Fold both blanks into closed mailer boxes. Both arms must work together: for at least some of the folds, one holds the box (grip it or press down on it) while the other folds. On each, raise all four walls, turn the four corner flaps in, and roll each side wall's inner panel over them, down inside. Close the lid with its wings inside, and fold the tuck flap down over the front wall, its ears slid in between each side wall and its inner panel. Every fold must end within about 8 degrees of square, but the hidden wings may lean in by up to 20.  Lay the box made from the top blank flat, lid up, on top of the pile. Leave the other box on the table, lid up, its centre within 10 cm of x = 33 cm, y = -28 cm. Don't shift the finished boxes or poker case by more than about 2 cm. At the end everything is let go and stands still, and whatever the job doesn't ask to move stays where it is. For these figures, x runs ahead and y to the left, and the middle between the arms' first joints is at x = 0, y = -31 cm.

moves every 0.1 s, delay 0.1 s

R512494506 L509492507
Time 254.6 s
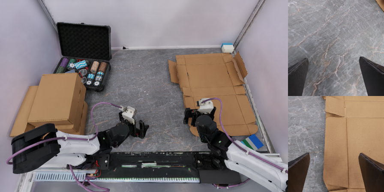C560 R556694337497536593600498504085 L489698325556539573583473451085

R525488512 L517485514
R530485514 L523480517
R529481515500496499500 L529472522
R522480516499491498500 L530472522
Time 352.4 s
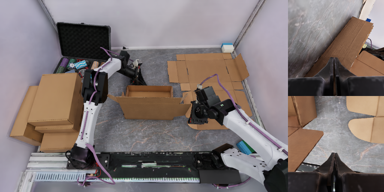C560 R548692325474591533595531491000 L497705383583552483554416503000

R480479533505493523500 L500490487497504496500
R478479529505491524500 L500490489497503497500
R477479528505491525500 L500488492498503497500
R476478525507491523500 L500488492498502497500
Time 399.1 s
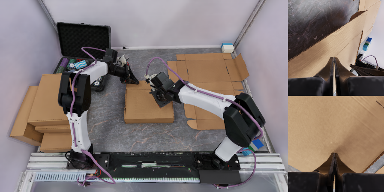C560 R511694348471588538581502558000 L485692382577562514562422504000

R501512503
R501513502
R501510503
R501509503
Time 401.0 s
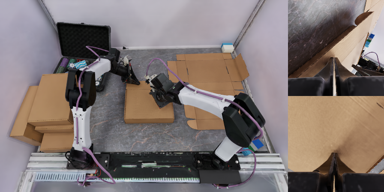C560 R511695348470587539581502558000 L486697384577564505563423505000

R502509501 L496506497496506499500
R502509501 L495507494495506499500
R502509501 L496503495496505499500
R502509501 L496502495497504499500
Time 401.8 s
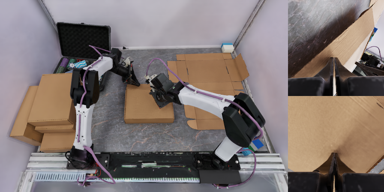C560 R511695348470587539581502558000 L486700383577564496564423504000

R502509501 L497499499
R502509501 L498499499
R502509501 L498500500
R502509501 L498499501
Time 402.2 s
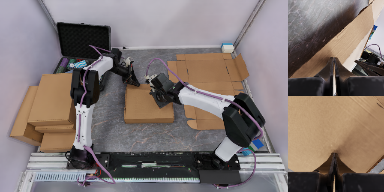C560 R511695348470587539581502558000 L486700382577563494563423503000

R502509501 L498500502
R502509501
R502509501
R502509501
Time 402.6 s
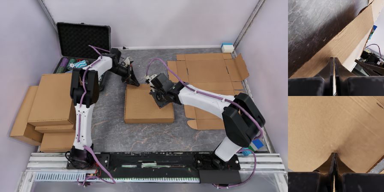C560 R511695348470587539581502558000 L486699383578563495563422503000

R502509501
R502509501 L500505499498503500500
R502509501 L500509497495506500500
R502509501 L500513494493509500500
R502509501 L500516488490510500500
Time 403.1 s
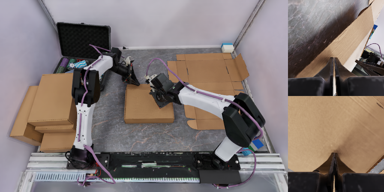C560 R511695348470587539581502558000 L486701385578562492563422501000

R502509501 L499514482489511500500
R502509501 L499511479488512500500
R502509501 L499507477490510500500
R502509501 L500504476491509500500
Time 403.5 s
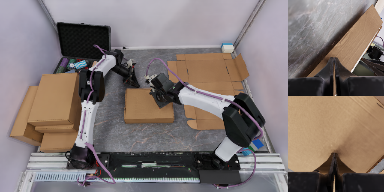C560 R511695348470587539581502558000 L486706383577561481563422502000

R502509501 L499501478493506501500
R502509501 L501499482495504500500
R502509501 L502500484497503500500
R502509501 L503501485497502500500
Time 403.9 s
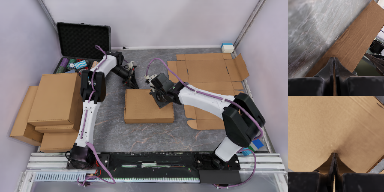C560 R511695348470587539581502558000 L485707380576560475563422502000

R502509501 L503500484497502500500
R502509501 L504494488
R502509501 L505490490
R502509501 L505487491
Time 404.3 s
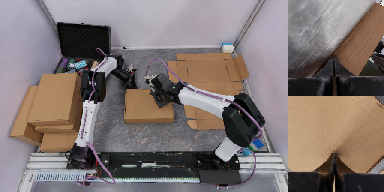C560 R511695348470587539581502558000 L484710377575560472563423506000

R502509501 L505485493503501499500
R502509501 L505482493503501500500
R502509501 L505482494
R502509501 L505482494
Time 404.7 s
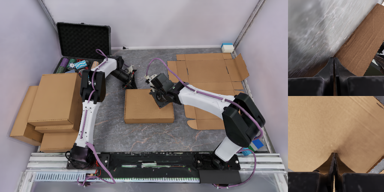C560 R511695348470587539581502558000 L484711376575559472563422505000

R502509501 L505482493
R502509501 L505482493
R502509501 L505482494
R502509501 L505485494
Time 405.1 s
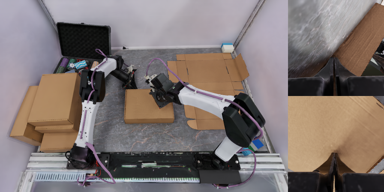C560 R511695348470587539581502558000 L484709376576560474563422503000

R503509501 L504492494
R503509501 L501499494497500501500
R503509501 L499503495495500501500
R503509501 L499504495496500501500
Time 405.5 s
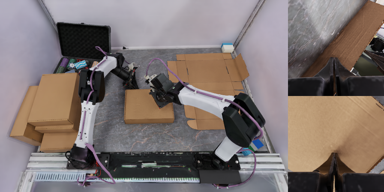C560 R510695348470587540581502558000 L486705376575560474563422500000

R503509501 L499504495496500500500
R503509501 L497501503498498500500
R503509501 L496498510500495500500
R503509501 L494496517502493500500
R503509501 L493494524504491500500
R503494501 L486481523510489505540
R503479501 L480469521515488510540
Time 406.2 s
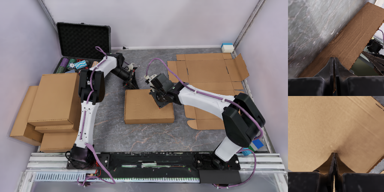C560 R510695348470587540581502558000 L486705376575560475564423506003

R503465501 L472458521521486515540
R503451502 L469451525525486518540
R512457505504494503540 L467455528526485520540
R526470505507487506540 L466462529525484521530
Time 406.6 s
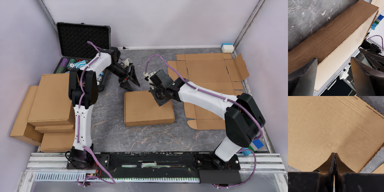C560 R510687349470587539581501559006 L481689374568572489573432505078

R526482502506487506540 L472481528519487517507
R530491506507484507535 L477496520521486513500
R523492509509479510531 L483506512524486511500
R525494509510474513519 L485508504528485510500
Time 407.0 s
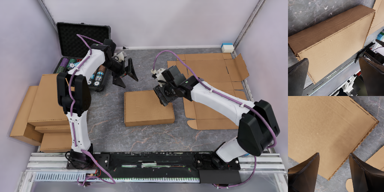C560 R520685349462584538574503568070 L475685370558582500581442508084

R529490511512473515500 L489496512535484509500
R526486513514471517500 L495489521541485507500
R522487511515469517500 L497489523541484507500
R521488509515467517500 L496491523540483506500
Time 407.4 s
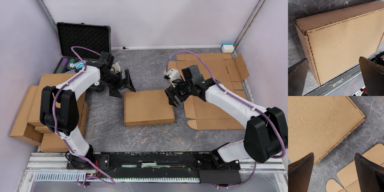C560 R532686353446576535560505580071 L472687359549584521586449505084

R521489506515467517500 L496491523539482506500
R515497501513469519500 L495487523539482506500
R508510493509470519500 L495483523540481505500
R502520486505472520500 L495480523540481505500
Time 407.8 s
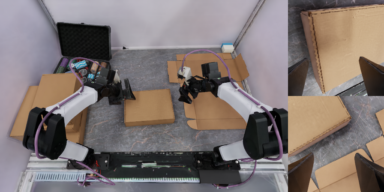C560 R540685357431566531542501591071 L471690351541582540589454502084

R500523483504473520500 L495478521540480504500
R498512486504480517500 L496476529533482501500
R498508488504483517500 L495474529531482500500
R498504488504485516500 L495473529530482499500
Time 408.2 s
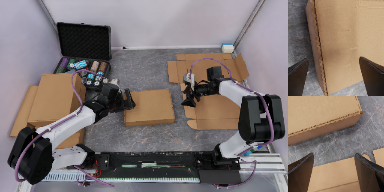C560 R543693355419556517522503597071 L471691346532573560592461499084

R500506489502486516500 L495476522529483500500
R501502491501490513500 L498474523525486499500
R499496495502491513500 L497471530521487497500
R498491497503492512500 L497471533518488495500
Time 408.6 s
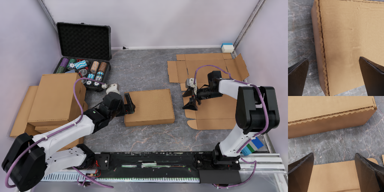C560 R544699352413549508511503599071 L470691344525566571594465499084

R499492499502493513500 L498475530515490495500
R501494497501494512500 L500476528514492495500
R501495496500494512500 L500477527514492495500
R500494496500494512500 L501478525513493495500
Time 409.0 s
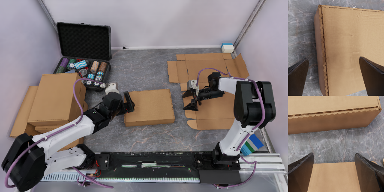C560 R544701352410544502503501600071 L469690346522563575594465501084

R499491497500496511500 L502481521511495495500
R498488497499498510500 L504485516508497496500
R498485497498500508500 L504489512506498496500
R498485500498501508500 L504492509504499497500
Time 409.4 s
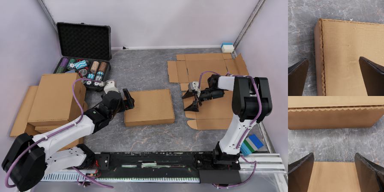C560 R545703351409541497497499600071 L469686350520557580593463503084

R498486501498502507500 L503493506503500497500
R498487500497503507500 L503495503
R499489500497503506500 L502497501
R499491499497502504500 L502499499
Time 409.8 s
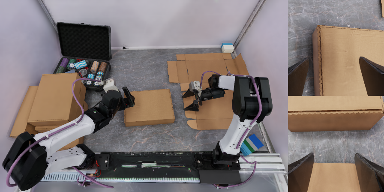C560 R545701351407538498497499600071 L469685352520553582592461503084

R499494499498501502500 L502500498
R499497499 L502500498
L502500498
L502500498
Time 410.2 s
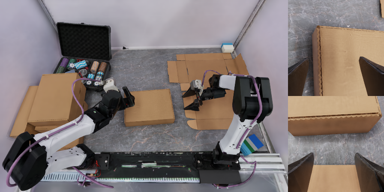C560 R544699351406534499499501600071 L469685352520553582592461502084

L501500498
hold
hold
hold
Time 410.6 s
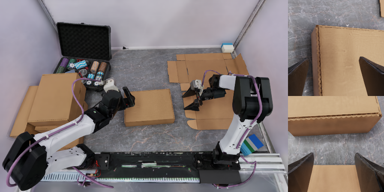C560 R544699351406534499499501600071 L470685352521553582592460502084

hold
R491507501501498500500 L500513496500498501500
R482513503501497500500 L500526493500497501500
R476518504501496500500 L500536491500496501500
R473521502500496500500 L499540491500495501500
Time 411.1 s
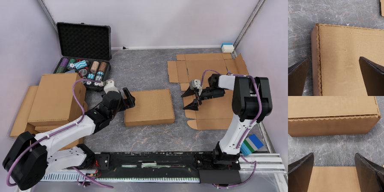C560 R541700353406535497497499600071 L470690350521555581592461503084

R477522500498497500500 L500531495501495500500
R486518500 L500514500504495499500
R487513500 L506504504505496498500
R486510499 L509500504504496499500
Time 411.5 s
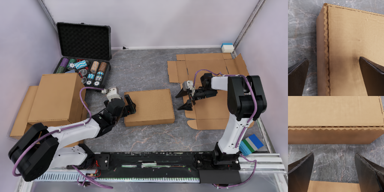C560 R536703353407535495494499600071 L470697348518555581592462505084

R485509497 L511502503503497500500
R487506497 L507501503502497500500
R489504499 L507497505503497500500
R490502499 L508497505502498500500
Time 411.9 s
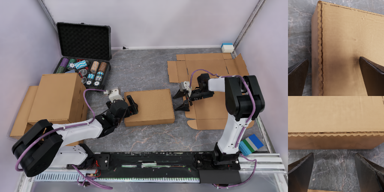C560 R533705353407535494494501600071 L472698347518555582592461506084

R489502498 L510497505
R487500498 L511497505
R489499499 L510497505
R492498500 L507497504
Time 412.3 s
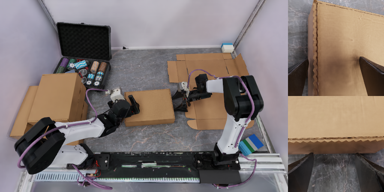C560 R531706352407535494495503600071 L474698348517555582592461506084

R494497500503499501500 L507497503
R494497500503499501500 L508498502
R494497499503499501500 L508498501
R494497499503499501500 L508498501
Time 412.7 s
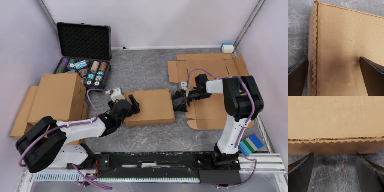C560 R530706353407535495496504600071 L474698349515554583592462508085

R494497499503498501500 L508498501
R495498499 L507498501
R496498499 L507498500
R496498499 L508498499500502498500
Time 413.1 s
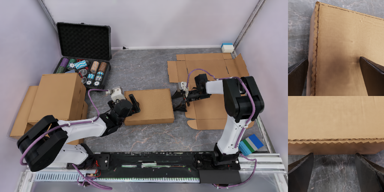C560 R530706353407536495496502600071 L474698349513553584593464509085

R496498499 L508498499500502498500
R496498499 L508498499500502498500
R496498499 L507498499500503497500
R496498499 L507498499500503497500
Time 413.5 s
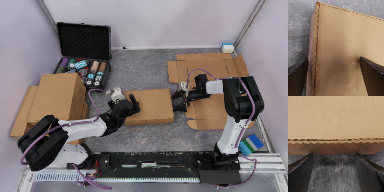C560 R530706353407536495496502600071 L474698349512553584593464510085

R496498499 L508498499500503497500
R495494497499499501500 L506498497498503499500
R494491495498499501500 L505497495496503500500
R495484495497499501500 L505492494496503501500
R495478494496499501500 L504487494495504501500
R494468495494499502500 L502479494495505501500
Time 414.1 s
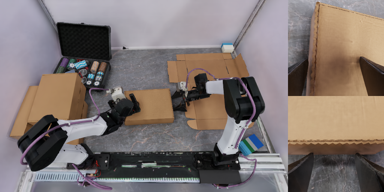C560 R530705353407538496496502600071 L474697349511555583593466511085

R493461498494499502500 L501473495496505501500
R491452504494499503500 L499462499497505500500
R489445508495499503500 L497456503497505500500
R487441511496500503500 L495451505497506499500
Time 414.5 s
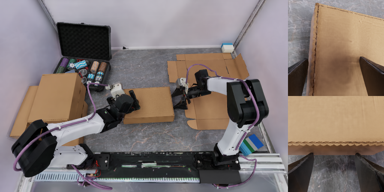C560 R528695353408538494496505600071 L473687350509557582594468512085

R486440513496500503500 L496450506497507498500
R483442513496500503500 L494451505497508497500
R480444515496500502500 L493452505497508497500
R475445515497500502500 L490453504497509497500
